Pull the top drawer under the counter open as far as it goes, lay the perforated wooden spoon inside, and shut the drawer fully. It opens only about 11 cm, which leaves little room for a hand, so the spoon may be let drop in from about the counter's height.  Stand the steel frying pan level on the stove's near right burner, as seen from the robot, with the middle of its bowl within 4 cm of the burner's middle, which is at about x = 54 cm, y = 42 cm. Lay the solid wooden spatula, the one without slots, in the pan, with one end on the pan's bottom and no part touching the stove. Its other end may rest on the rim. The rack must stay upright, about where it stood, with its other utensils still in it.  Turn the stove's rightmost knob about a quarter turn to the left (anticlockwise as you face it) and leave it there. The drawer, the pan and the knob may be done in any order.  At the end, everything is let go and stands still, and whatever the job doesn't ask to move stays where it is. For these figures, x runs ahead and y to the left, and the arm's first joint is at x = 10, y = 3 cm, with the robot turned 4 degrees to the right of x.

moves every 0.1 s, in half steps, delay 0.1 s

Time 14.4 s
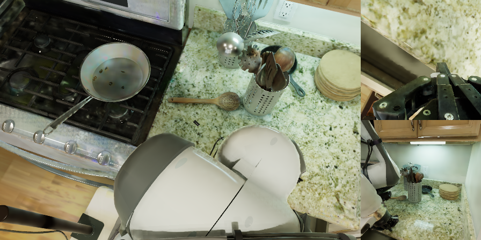C565 R552737297511592537594478527000e507579256

R475478584503462505506
R480478575503468505500
R474480582500468506506
R471484585498466506512
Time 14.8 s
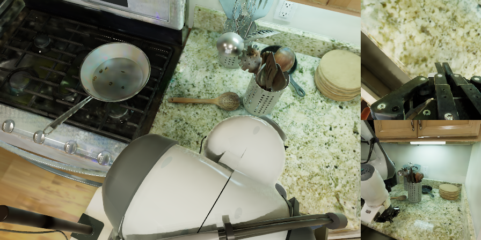C565 R549735308502593537587480545007e505579257

R473486580496470505509
R472488583495468503510
R469492587493466502510
R471492585494468500508
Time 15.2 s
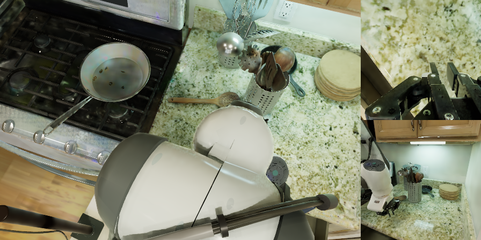C565 R544734320495594534577482561024e504579259

R470494587494468500509
R469494591492468498510
R473494586492470498507
R472494590491468495509
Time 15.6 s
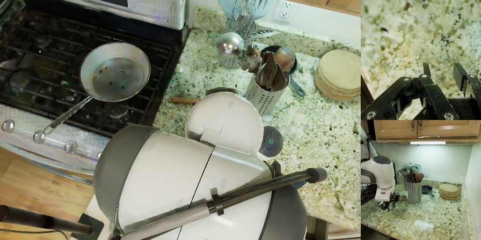C565 R540733332491595529564483575037e503580263

R471494592489468495509
R475494586489470495507
R474494588490470493508
R476494591488468492508
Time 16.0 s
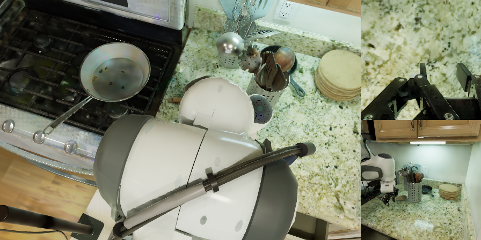C565 R535732345490597523549485586047e503582269

R480496584488470492506
R483496587486470492500
R485498587484470489500
R489498580486472490500
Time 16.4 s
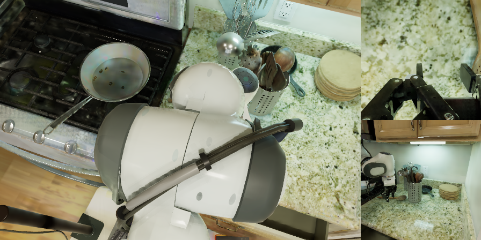C565 R530732357492598516532488594054e502585275

R489502580486472490500
R493504573484474491500
R497504568484476491500
R501502561486480492500
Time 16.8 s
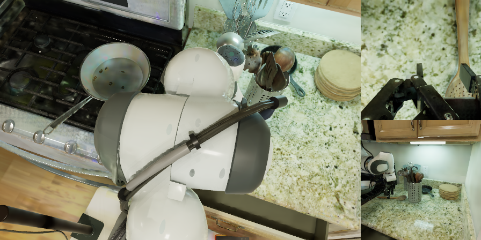C565 R525732368495599509516492598054e500588282

R504506549490486493500
R508508538490490493500
R509508528492492493500
R510506522492494493500
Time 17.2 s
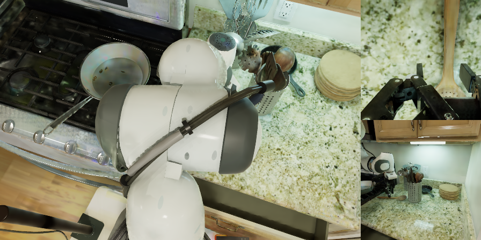C565 R524735375497600504507496600054e498592288

R509504519493494496500
R510502517493496496500
R510500517493496496500
R510498515493496496500
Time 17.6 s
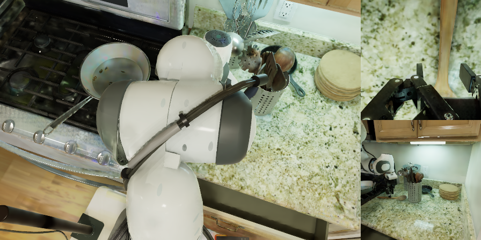C565 R523737378498600502504498600054e498595292

R511494512495498496500
R513492506
R514488502
R515488500
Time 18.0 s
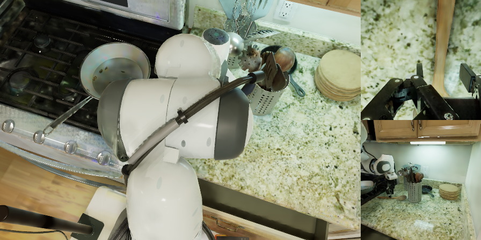C565 R523738379499600501502499600054e497596293

R515486500
R513486500
R510488501
R504490499
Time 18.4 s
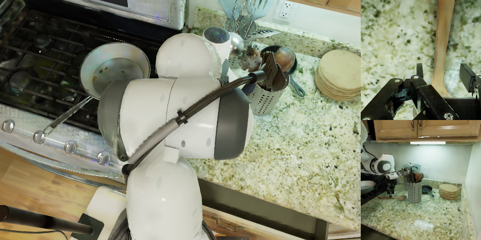C565 R524737380500600500502500600054e497596293

R501494498
R499496498
hold
hold
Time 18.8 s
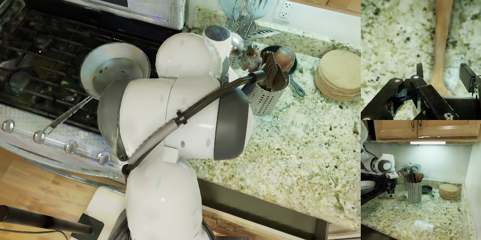C565 R524737380500600500503500600054e497596293

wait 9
R501518498500502500495
R501536498500504500495
R500542500500504500493
R501548504
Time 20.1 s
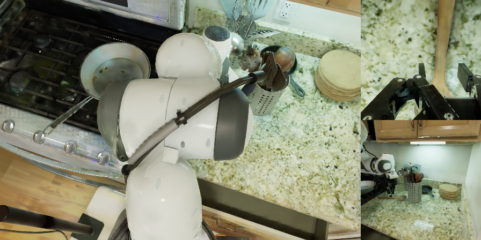C565 R524738379500600499503501600049e497596294

R501546511504504501493
R500544515
R499534516504504501500
R497526518
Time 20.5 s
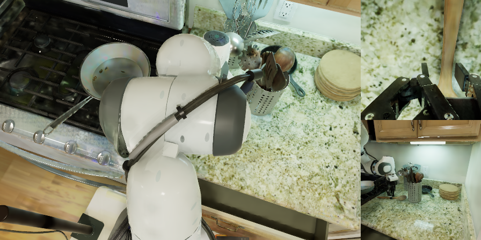C565 R525742377501600498504502600042e497598296

R496520520506502502460
R496518522506502502460
R496516520506502502461
R497514516504502501471
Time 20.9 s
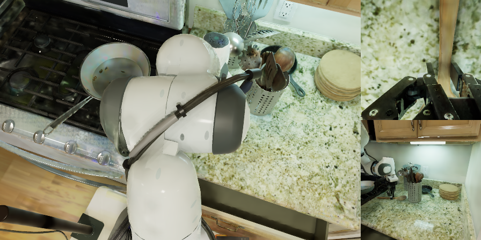C565 R525743378501600498504502600024e497599296

R497512516504502501481
R498512514504502501484
R498512514504502501484
R498512514504500501484
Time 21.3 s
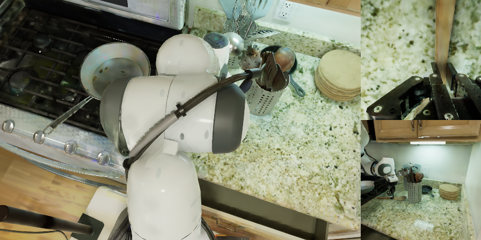C565 R525743378501600499505501600016e497599297

R499490512
R500468508
R500452508
R499436504
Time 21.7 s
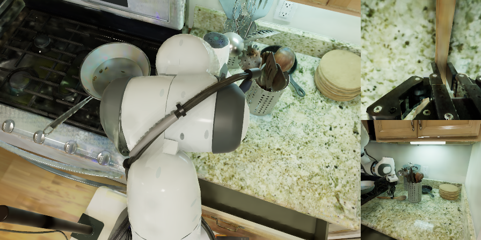C565 R525743380501600500505499600016e497599296

R499444496
R498458491
R500474487
R502484486
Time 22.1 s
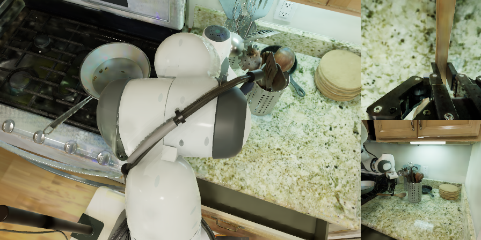C565 R524737382500600502505498600016e497597294

R503488484
R502488486
R501490490
R500492492
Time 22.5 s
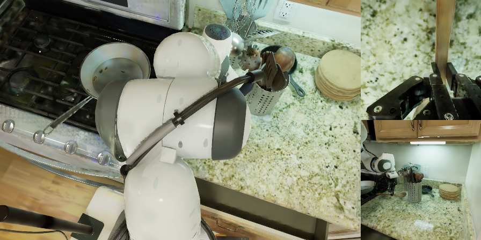C565 R525736381500600501505499600016e497596293

R500496494
R499500496
hold
hold
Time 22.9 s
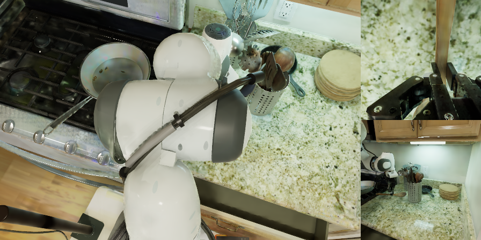C565 R524735379500600500504500600016e497595292

hold
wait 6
R503498474496512499490
R506494443492524498490
R505492439492522498490
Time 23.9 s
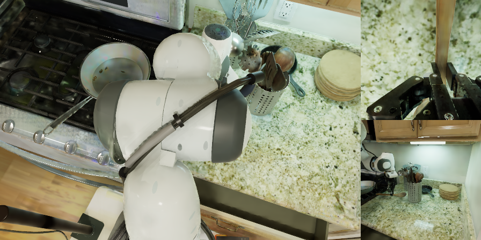C565 R525735378501600499508501600016e496595292

R502488421492524500490
R501484411491526502490
R502482399489530501490
R500484421491522502490
